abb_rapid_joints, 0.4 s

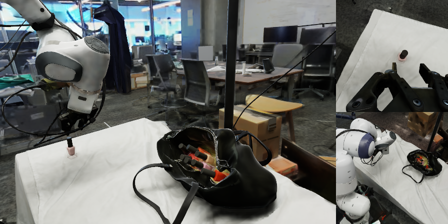R joints 24 17 3 -126 52 136 54, 449 341 124, -19 53 -83, 94 35 1, 50. Camera 319 -477 421, 51 80 -31, 84 -55 -4
MoveAbsJ [23.7,17.3,3.4,-126.5,51.8,136.1,54.3], vmax, fine, tool0;
g_MoveTo 50.3;

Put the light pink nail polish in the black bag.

MoveAbsJ [24.7,19.2,4.7,-126.7,55.6,139.9,55.0], vmax, fine, tool0;
